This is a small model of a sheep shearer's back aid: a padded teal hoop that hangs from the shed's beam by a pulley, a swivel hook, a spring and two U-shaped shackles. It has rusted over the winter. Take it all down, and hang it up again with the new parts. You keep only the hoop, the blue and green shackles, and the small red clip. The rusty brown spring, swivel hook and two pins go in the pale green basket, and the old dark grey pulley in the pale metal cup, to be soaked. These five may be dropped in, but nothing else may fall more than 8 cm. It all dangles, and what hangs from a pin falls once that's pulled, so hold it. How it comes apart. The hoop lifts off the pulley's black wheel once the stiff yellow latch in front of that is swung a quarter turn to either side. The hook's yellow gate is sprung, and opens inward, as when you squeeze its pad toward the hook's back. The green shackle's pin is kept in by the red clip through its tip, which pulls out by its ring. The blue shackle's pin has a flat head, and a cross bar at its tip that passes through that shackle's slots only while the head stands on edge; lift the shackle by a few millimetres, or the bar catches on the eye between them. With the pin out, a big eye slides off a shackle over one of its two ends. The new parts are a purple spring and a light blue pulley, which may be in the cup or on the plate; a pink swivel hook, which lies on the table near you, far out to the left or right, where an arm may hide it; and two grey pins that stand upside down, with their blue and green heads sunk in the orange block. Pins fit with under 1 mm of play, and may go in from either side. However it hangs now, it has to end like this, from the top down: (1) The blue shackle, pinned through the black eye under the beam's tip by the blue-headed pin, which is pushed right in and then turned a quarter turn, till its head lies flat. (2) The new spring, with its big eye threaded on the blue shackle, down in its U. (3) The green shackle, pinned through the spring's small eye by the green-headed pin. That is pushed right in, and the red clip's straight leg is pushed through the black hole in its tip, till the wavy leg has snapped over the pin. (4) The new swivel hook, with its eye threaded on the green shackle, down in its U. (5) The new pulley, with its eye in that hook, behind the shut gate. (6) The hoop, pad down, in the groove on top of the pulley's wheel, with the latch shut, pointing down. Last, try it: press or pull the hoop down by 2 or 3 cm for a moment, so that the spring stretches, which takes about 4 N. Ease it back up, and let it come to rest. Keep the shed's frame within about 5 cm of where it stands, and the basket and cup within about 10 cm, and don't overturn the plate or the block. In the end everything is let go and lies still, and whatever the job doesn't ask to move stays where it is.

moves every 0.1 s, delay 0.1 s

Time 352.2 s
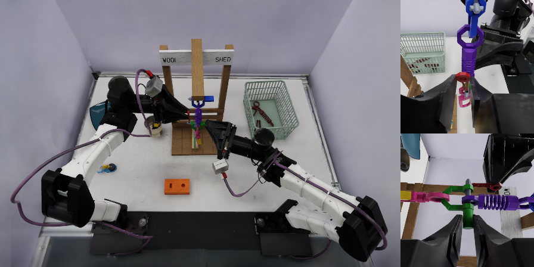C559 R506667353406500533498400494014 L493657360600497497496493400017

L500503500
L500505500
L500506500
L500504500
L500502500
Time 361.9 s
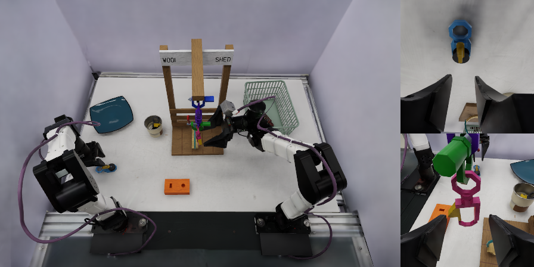C559 R503687358401503483483500599057 L403728348500600499477500597031

R490500497 L501526496
R493501497 L500522497
R494501497 L501520497498501500500
R495500497 L501518496
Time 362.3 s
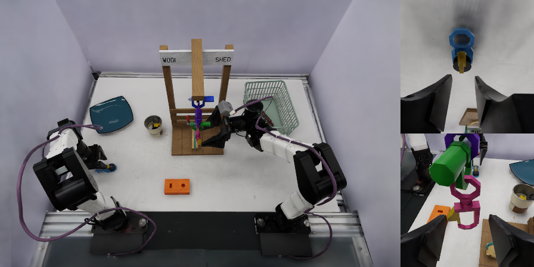C559 R502687358401503484484500599057 L403733348500600499477501597031

R495500497 L501516496
R495500497 L502514495
R496500497 L502512495
R497500498 L502511495
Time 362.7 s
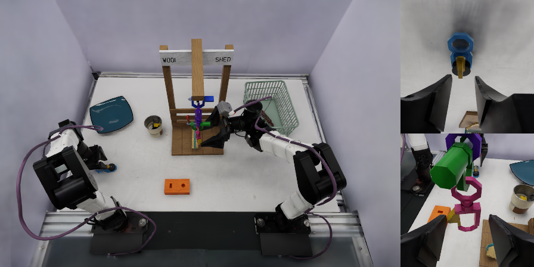C559 R501687358401503483483499599057 L402734348499600499477500597031

L503511495
L503511494498501498500
L503510495
L501506497
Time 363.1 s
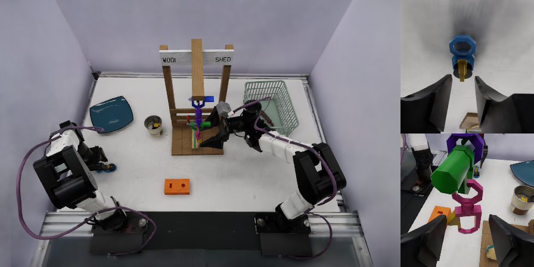C559 R500687358401503483483499599057 L403736347500600497477503597031

hold
hold
hold
hold
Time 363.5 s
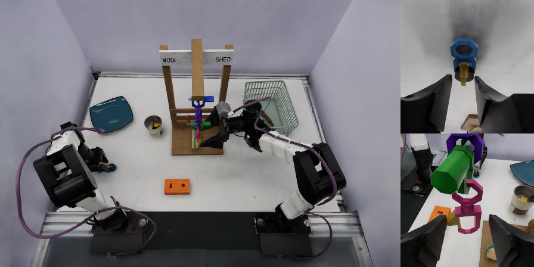C559 R500687358401503483483499599057 L403737347500600498478502597031

hold
hold
hold
R500500500500500500460 L501499500500500500469
R500500500500500500460 L501499500500500500469
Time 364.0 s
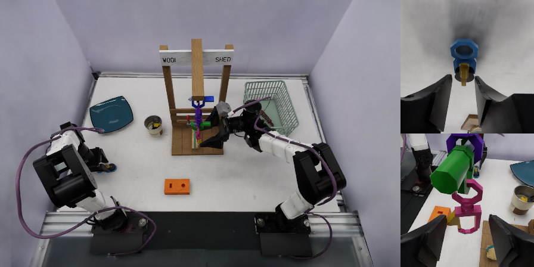C559 R500687358401503483483499599047 L403737347500600498478502597020

R500500500500500500460 L501499499500500500480
R500500500500500500467 L501499500500500500495
R500500500500500500467 L501499500500500500495
R500500500500500500467 L501499500500500500495
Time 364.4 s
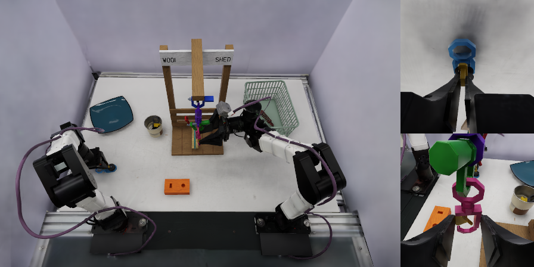C559 R500687358401503483483499599033 L403737347500600498478502597005

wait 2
L501499499
hold
R500500501500502500490 L501498498499500499495
R500500502 L502496497
R500500503500507500490 L501490497
R500500503500510500490 L501484498
R500500503500515500490 L502477501501504501495
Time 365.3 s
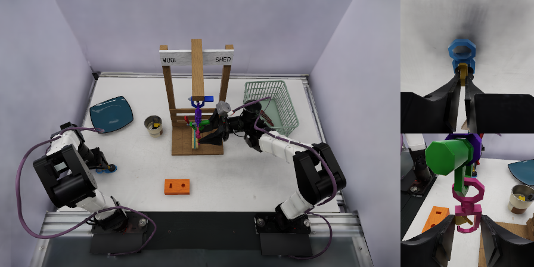C559 R500687359401504487487499599033 L404736345501600496478504597005

R502500501500519500490 L501471507503507502495
R503499502499524500490 L505468514508514505495
R504500503499528500490 L509469517510519506495
R504500505499531501490 L520475519513528508495
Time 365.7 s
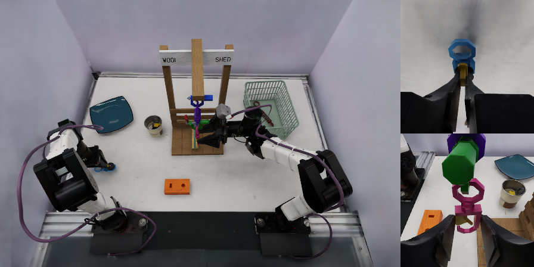C559 R500687358400505505505498600033 L405730347499600500485500599005

R505500507499533501490 L525480521516534510495
R507500509499534501490 L531487523518540512495
R508500511499535501490 L535495524521543513495
R510500510499536502490 L537499525522545513495
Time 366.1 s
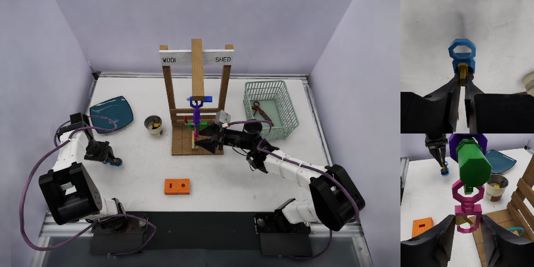C559 R499687357405506531531496595033 L415726350494599515521486597005

R510501510499536502490 L537499528525545514495
R511502509498533502490 L539495532529544514495
R512501510498531502490 L542492535531544514495
R512502510498527502490 L546487536534543513495
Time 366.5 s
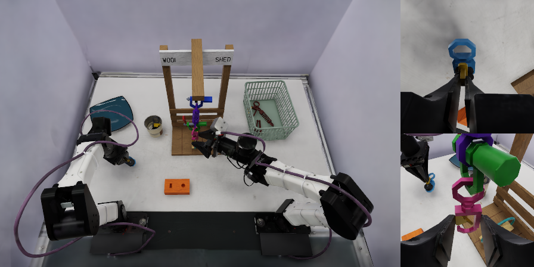C559 R498687356417506555555495584033 L429728352496593536563474573005

R512502508499524502490 L548484537536542513495
R511502506499519503490 L551481535539540511495
R510502505499514503490 L554477533541538510495
R510502505499510503490 L556470530544536509495
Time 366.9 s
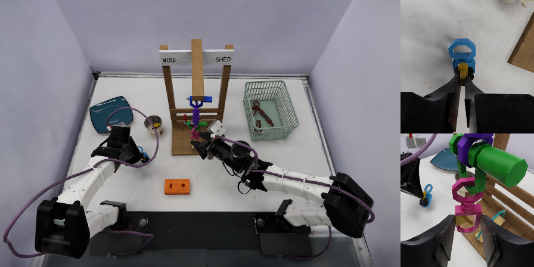C559 R498687356427506568568494573033 L444728356510580559589466532005

R509502504499507503490 L558464528547535508495
R507502502499504503490 L559457522550532505495
R505502500499503503490 L559451518552531503495
R504502499499502503490 L558445508553529500495
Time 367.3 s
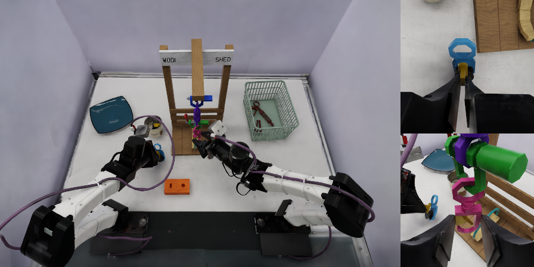C559 R499687357431506572571494570033 L461726356531558575594470484005

R503501499499501503490 L558439500553528498495
R502500499 L555437492551525495495
L552436487548523492495
L544441489541519491495
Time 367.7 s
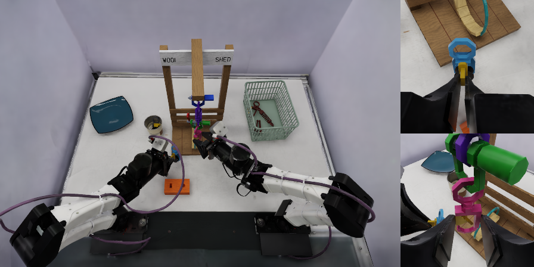C559 R500687357431505572572497569033 L477720350556530577583485446005

L538445490535516490495
L530452497527510490495
L525460500521507491495
L520465506515504491495
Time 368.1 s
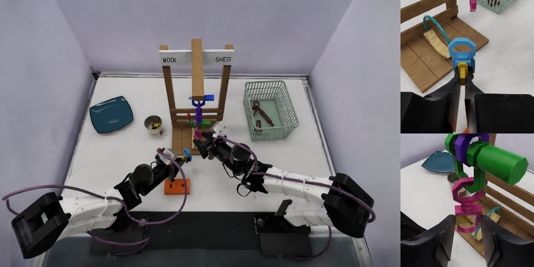C559 R500687357431505572572497569033 L487714347568513572573497431005

L516468510512502491495
L514468511510501491495
L514467512510500491495
L514465511510500490495
